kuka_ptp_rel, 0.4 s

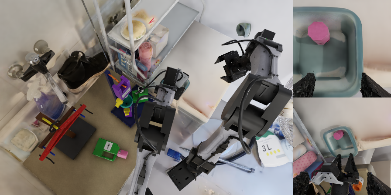R joints -64 108 86 -58 -24 36, 233 -468 291, 43 4 -90, -89 15 -42, 65. L joints -53 150 104 -10 13 17, 329 -344 94, 14 -56 -82, -96 -27 2, 53. Camera 71 30 987, 32 -23 -92, -58 -81 0

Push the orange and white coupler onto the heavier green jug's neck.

R: GRIP(65.9)
L: PTP_REL {A1 1.31, A2 -10.02, A3 -12.08, A4 -1.85, A5 1.39, A6 4.54}
L: GRIP(53.7)
